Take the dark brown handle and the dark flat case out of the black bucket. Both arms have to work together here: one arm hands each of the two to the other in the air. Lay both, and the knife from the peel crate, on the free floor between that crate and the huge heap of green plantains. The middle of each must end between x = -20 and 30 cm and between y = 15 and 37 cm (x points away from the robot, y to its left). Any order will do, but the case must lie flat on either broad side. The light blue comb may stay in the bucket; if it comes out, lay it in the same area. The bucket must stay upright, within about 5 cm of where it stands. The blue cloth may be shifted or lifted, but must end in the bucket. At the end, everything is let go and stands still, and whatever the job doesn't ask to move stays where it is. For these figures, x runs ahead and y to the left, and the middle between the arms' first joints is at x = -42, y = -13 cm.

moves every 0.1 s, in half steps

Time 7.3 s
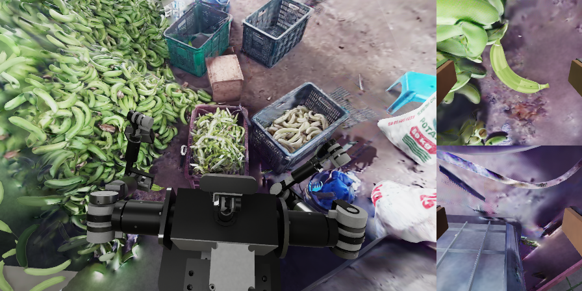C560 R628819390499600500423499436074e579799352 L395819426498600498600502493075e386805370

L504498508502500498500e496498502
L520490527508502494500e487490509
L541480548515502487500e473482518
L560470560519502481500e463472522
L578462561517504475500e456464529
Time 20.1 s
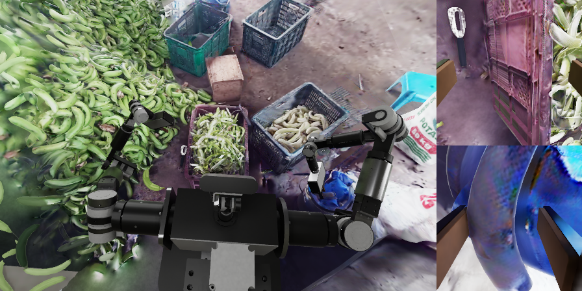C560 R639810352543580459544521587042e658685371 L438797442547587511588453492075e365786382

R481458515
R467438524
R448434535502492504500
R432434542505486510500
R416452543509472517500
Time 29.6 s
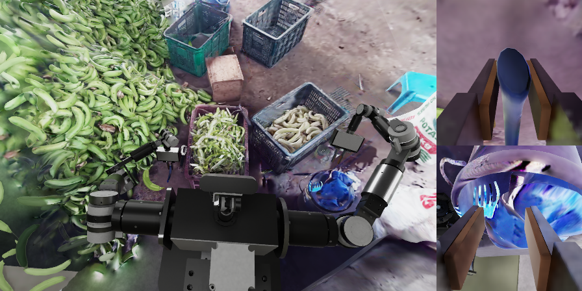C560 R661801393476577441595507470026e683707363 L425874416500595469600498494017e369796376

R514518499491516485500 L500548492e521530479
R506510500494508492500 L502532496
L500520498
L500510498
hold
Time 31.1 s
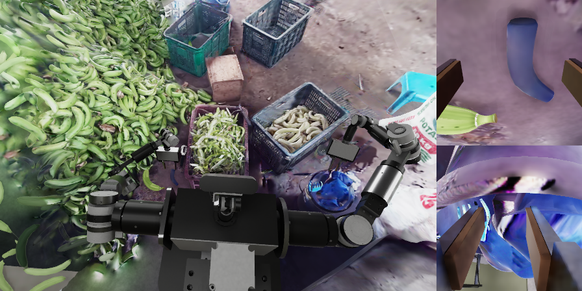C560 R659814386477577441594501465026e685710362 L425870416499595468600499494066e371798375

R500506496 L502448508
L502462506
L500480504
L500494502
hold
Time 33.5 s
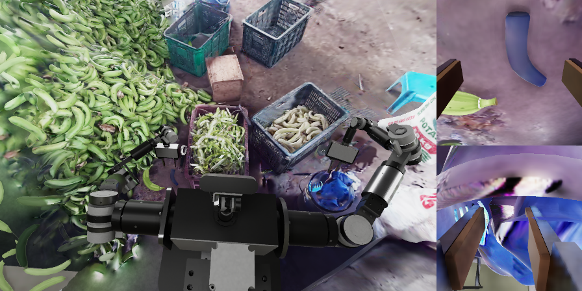C560 R659815384476577441593501464025e686711361 L425863417500595469600498494066e371796376

R500498500500500500493
R500500500500500500493
R500500500500500500487
R500500500500500500488
R500500500500500500491
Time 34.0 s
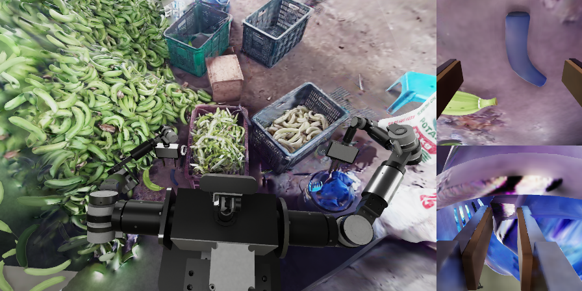C560 R659815384476577441593501464015e686711361 L425863417500595469600498494066e371796376

R500500500500500500491
R500500500500500500495
R500500500500500500495
R500500500500500500494
hold
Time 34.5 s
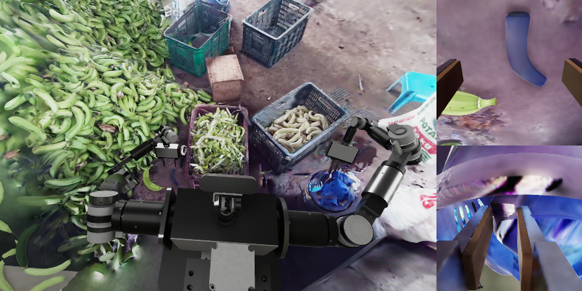C560 R659815384476577441593501464015e686711361 L425863417500595469600498494066e371796376

hold
hold
R498492502
R496484506
R496480506
R496480506
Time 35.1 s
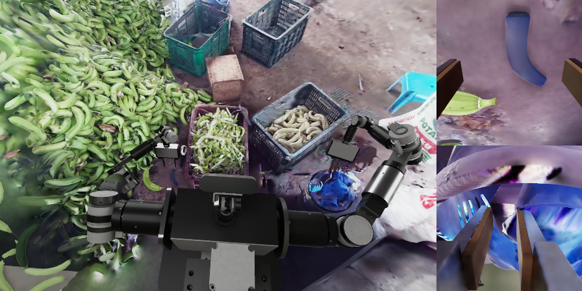C560 R659812385477577441593501464015e686709361 L425863417500595469600498494066e371796376

R496480508
R494480506
R496488504500500500514
R498496502500500500514
R500498500500500500506
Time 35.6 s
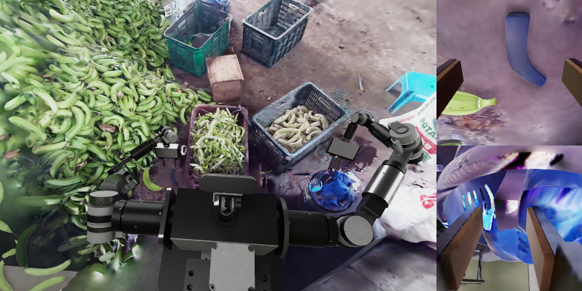C560 R658809386477577440593501464028e684708361 L425863417500595469600498494066e371796376

hold
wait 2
R500508496491500485500
R500514492484500469500
R499516490482498467500
R499516490480498467500
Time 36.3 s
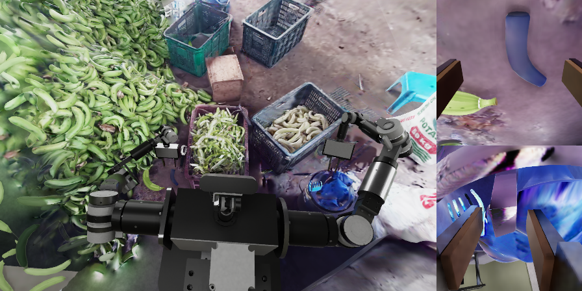C560 R658811384492573432591477466028e677709368 L425863417500595469600498494066e371796376

R500510494489498481493
R500504498498498496493
R500500500500500500486
R500500500500500500487
R500500500500500500491
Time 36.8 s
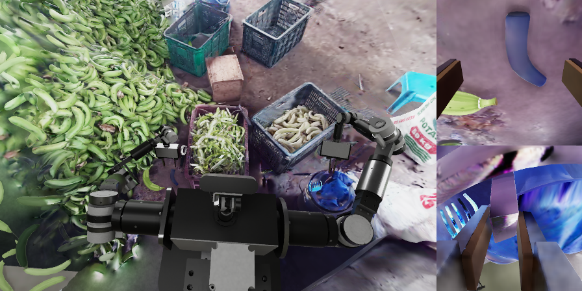C560 R658812384496571430590472467015e674710371 L425863417500595469600498494066e371796376

R500500500500500500494
R500500500500500500495
hold
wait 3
R498488502 L502480508502508494508
R496478506 L505458516503514490508
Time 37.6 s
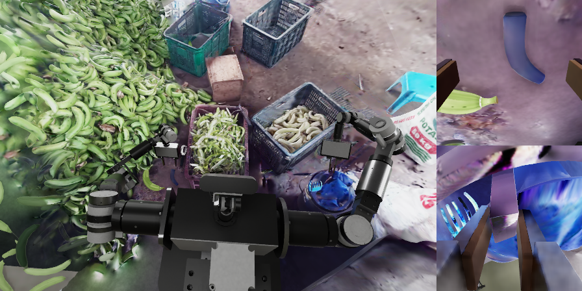C560 R658811384496571430590472467015e673709371 L426860418501595469599496490072e370794377

R491460511 L508422526509526483500
R489446513 L512396535511536477500
R487438515 L512386539511536475500
R485438517 L514384539512536473500
R473426520 L514384539512538473500
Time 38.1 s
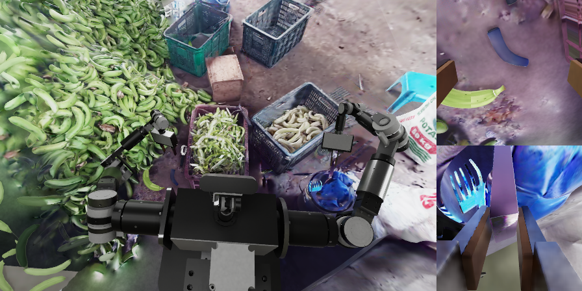C560 R654795388496571429590472467015e671701370 L429832427514596476587477457074e365783384

R461416522 L512382539511538475500
R439420524504498502490 L512382539513538475500
R421428525506496506490 L514382539512538473500
R401448520513494509490 L520386535512536473500
R387468517517492513490 L526390530515536475500
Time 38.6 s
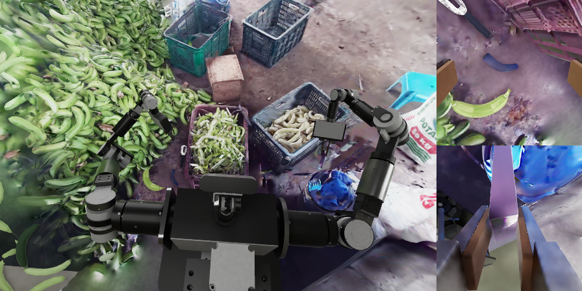C560 R633778394495575434592479468015e664691371 L434801436529593479559465427074e365770392

R383472515517492515490 L551408511524536474500
R383474513517492515490 L576424491530534472500
R383472513517490515490 L591436476534534470500
R381472513517490515490 L598440472536532470500
R381474513517492513490 L598444468536532470500
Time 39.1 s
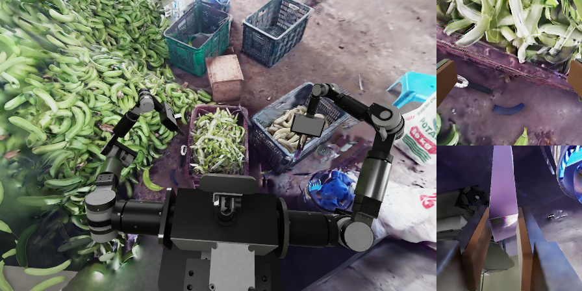C560 R601771398488584447596497473015e654684372 L456781432550586494523481405074e369770393

R381476513517492513490e465496512 L600444468536532470500
R381474513517490515490e467502514 L600444468536532470500
R381474513517490515490 L598442468536534470500
R381474513517492515490 L598442468536534470500
R381474513517492515490 L600444468536532470500
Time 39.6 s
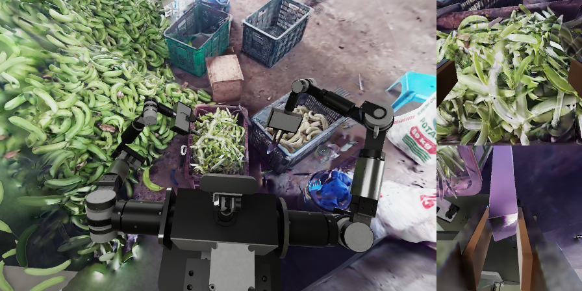C560 R569765402479589460597514482015e643682375 L483765424573568503491514401074e380777392

R381476513517492515490 L602456462530524474500
R381476513517492515490 L604466458523518479500
R383474513517490513490e443506516 L607482453511512483500
R384474511517490513490e441508514 L607496449501504488500
R410482507513494511490 L582500459500502492500
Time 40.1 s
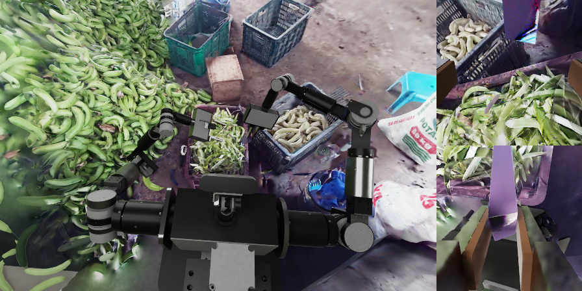C560 R538758406470591472595529493015e628682378 L511759412584555503484529406074e397783391

R440488506508496507490 L556500471
R470494504 L527500486
R492498500 L508500498
hold
hold
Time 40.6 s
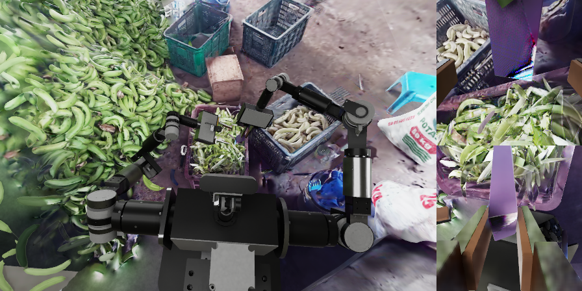C560 R533757406468591474595532495015e625682379 L516759410584554502484529406074e402784390

hold
L512506499500500498494
L524514499502500498494
L540526498502500500495
L552532497
L548528497
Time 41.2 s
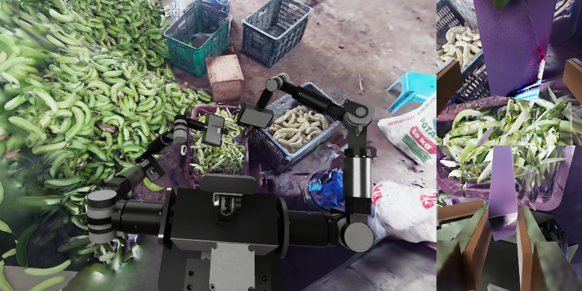C560 R532757406468591474595532495015e625682379 L525764410584553503484530406067e407786388

L538524500
L526516500e502498502
L518510499e494496504
L506506500500500500494
L502502500500500498494
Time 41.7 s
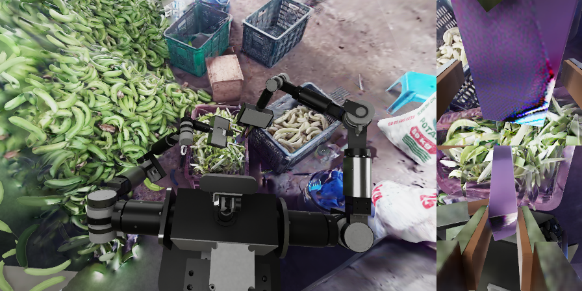C560 R532757406468591474595532495015e625682379 L530767409585553503484530406064e409786388

L500500500500500500488
L500500500500500500488
L500500500500500500488
L500500500500500500488
L500500500500500500488
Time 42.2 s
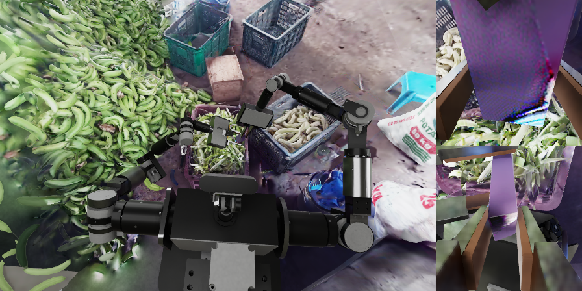C560 R532757406468591474595532495015e625682379 L530767409585553503484530406047e409787387

L500500500500500500488
L500500500500500500494
L500500500500500500494
L500500500500500500494
L500500500500500500504
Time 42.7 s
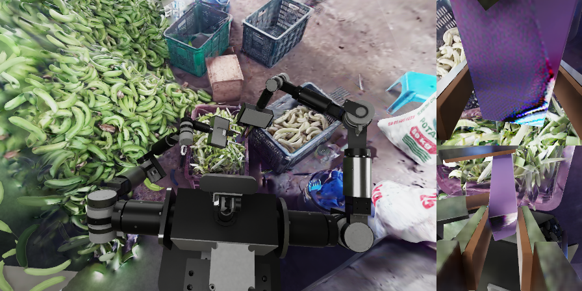C560 R532757406468591474595532495015e625682379 L530767409585553503484530406047e409787387

hold
hold
R500500500500500500514
R500500500500500500514
R500500500500500500506
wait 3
R504490502
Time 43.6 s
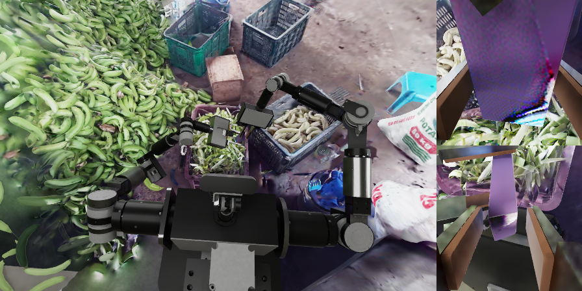C560 R533757406468591474595532495028e625681379 L530767409585553503484530406047e408787388

R510478503
R515480521506498498500 L478498507498498502500
R520486537512498497500 L459496515
R520520559524496495512 L426492529494498504500
R519552581534492492512 L398490538490496507500e419474521
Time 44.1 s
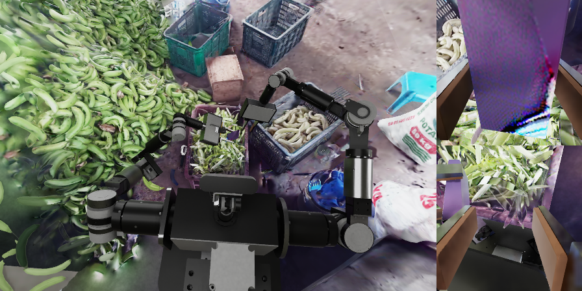C560 R537757417472595487596529502037e625679378 L518766413583556502485526405047e400785389

R517564589535490490500 L390494541487490511500
R518568591535490490500 L388504539483486517500
R517570589535490490500 L390514537475478522500
R517570589537490490500 L390524533470470528500
R517570589537490490500 L390528531468470530500
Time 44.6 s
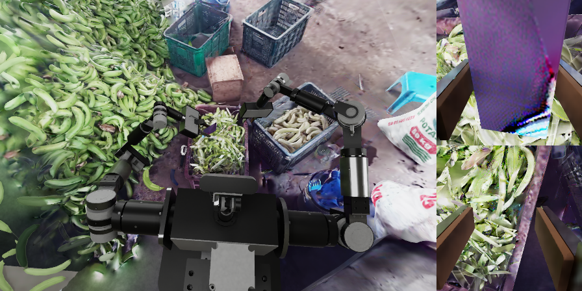C560 R541775443480596519597516520039e621683380 L488771423569572502501501400047e382775393

R519572589535490490500 L390526533466468530500
R517570587536492492500 L390526531466468530500
R517570585536492492500 L390526531466468530500
R514554563526492492500 L390528531466468530500
R509538542518494493500 L392528531466468530500
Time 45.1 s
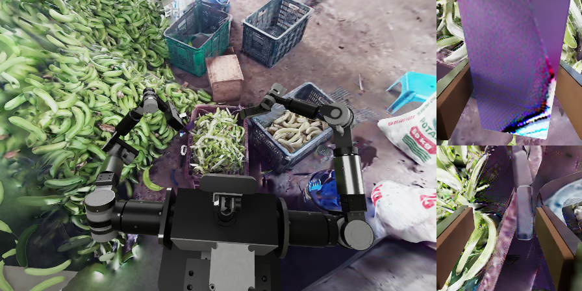C560 R545791464484587546595501530039e617689383 L458779431546588492535474410047e371765396

R505518522508498498500 L392528529466468530500
R502506504 L392528529468468530500
L409548520474468528500
L425568513478466525500
L442592502481466525500e493540482
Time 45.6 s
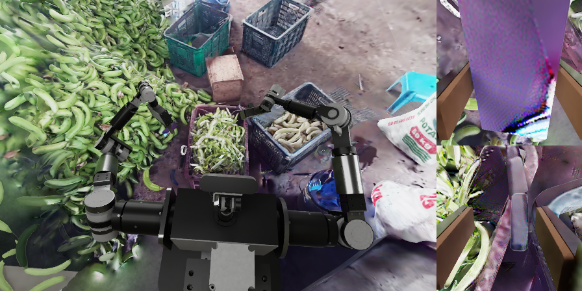C560 R546793466485587547595500531039e616690384 L435790437528594480565466432047e364759396

L457608493487466525500e495556476
L463614490489466523500
L459614490489466525500
L461616488489466525500
L463614488489468523500
